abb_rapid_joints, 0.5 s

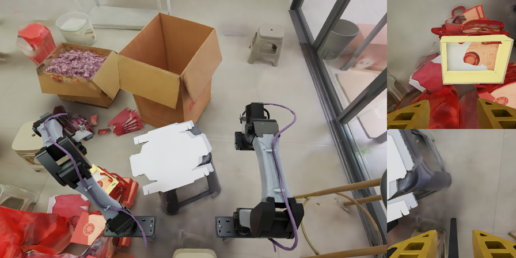R joints -1 77 77 -72 0 -1, 278 -237 708, 30 0 -95, 0 -100 0, 27. L joints 42 122 101 -69 0 73, 302 508 576, 0 0 -100, -51 -86 0, 39. Camera -113 -43 1435, 54 1 -84, 1 -100 -1
T_ROB_R: MoveAbsJ [-1.4,77.2,76.6,-72.1,-0.2,-1.1], vmax, fine, tool0;
T_ROB_R: g_MoveTo 27.5;
T_ROB_L: MoveAbsJ [42.3,121.9,101.1,-69.1,-0.1,73.2], vmax, fine, tool0;
T_ROB_L: g_MoveTo 39.2;

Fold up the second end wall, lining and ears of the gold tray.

Stop;
